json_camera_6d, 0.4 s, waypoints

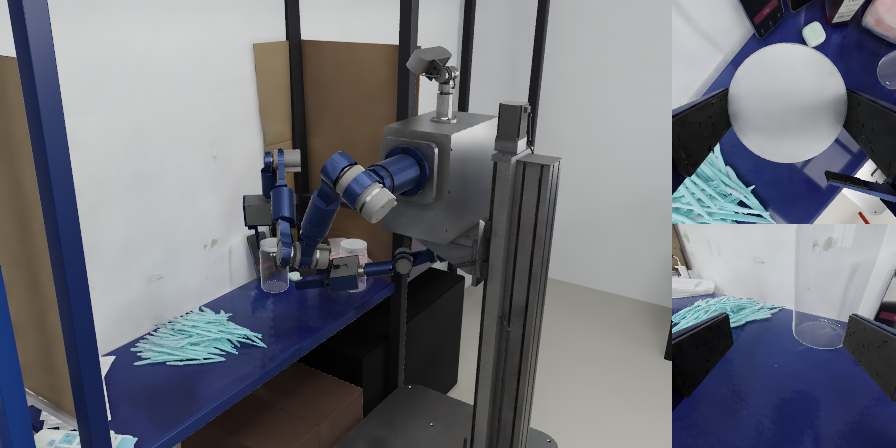R -102 162 1909, -98 14 12, 7 -33 94, 86. L -188 57 1923, -2 75 67, 100 -3 7, 79. Camera 906, 0 -94 -34
{"right": {"position": [-0.102, 0.162, 1.909], "rotation": [-0.169, -0.934, -0.315, 0.072, -0.331, 0.941], "gripper": 0.086}, "left": {"position": [-0.188, 0.057, 1.923], "rotation": [-0.070, -0.665, 0.744, 0.997, -0.032, 0.066], "gripper": 0.079}}

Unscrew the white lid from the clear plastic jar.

{"right": {"position": [-0.102, 0.162, 1.909], "rotation": [-0.169, -0.934, -0.314, 0.072, -0.329, 0.941], "gripper": 0.086}, "left": {"position": [-0.157, 0.089, 1.883], "rotation": [0.154, -0.661, 0.734, 0.986, 0.053, -0.159], "gripper": 0.039}}
